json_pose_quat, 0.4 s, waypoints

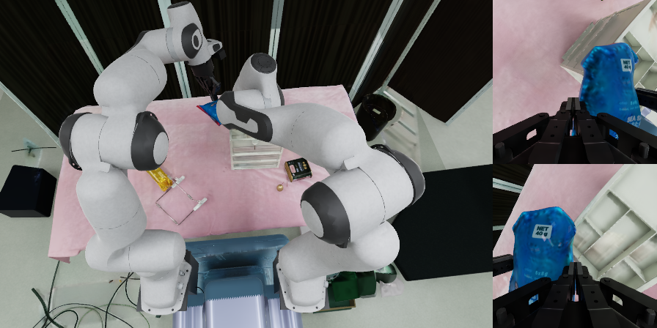R 493 -10 301, 24 24 -94, -67 -66 -34, 1. L 570 70 302, -23 -24 -94, -66 -67 34, 1. Camera -161 -29 1145, 47 -2 -88, -2 -100 1
{"right": {"position": [0.493, -0.010, 0.301], "rotation": [0.161, -0.910, 0.378, -0.064], "gripper": 0.001}, "left": {"position": [0.570, 0.070, 0.302], "rotation": [0.159, 0.911, -0.376, -0.063], "gripper": 0.001}}

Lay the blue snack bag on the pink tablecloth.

{"right": {"position": [0.504, 0.053, 0.298], "rotation": [0.163, -0.909, 0.378, -0.066], "gripper": 0.000}, "left": {"position": [0.576, 0.130, 0.299], "rotation": [0.159, 0.909, -0.380, -0.066], "gripper": 0.000}}
